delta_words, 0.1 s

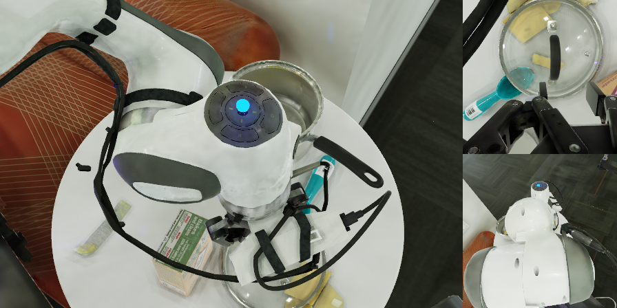R 42 747 315, 10 99 7, -92 12 -38, 46. Camera 875, 0 86 51, 100 0 0

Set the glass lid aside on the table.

R right 12 down 8 near 2 tipnear 1 ccw 1 tipright 2 close 1
